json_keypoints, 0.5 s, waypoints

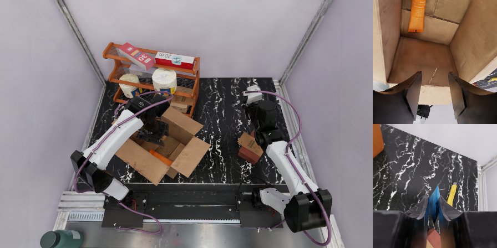R 378 -254 256, 96 12 -27, 20 -93 30, 11. L 217 124 220, 10 1 -99, 95 -30 9, 44. Camera -159 2 975, 51 3 -86, 1 -100 -2
{"right": {"points": [263.2, -268.3, 288.4, 374.9, -239.9, 251.4, 381.0, -269.1, 260.7]}, "left": {"points": [204.9, 123.0, 339.0, 247.4, 114.6, 222.7, 187.0, 133.6, 216.6]}}

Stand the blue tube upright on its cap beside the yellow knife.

{"right": {"points": [300.9, -295.5, 230.5, 410.6, -282.0, 182.8, 411.6, -302.0, 183.8]}, "left": {"points": [205.1, 122.9, 340.6, 248.5, 114.0, 224.5, 187.5, 133.2, 218.0]}}
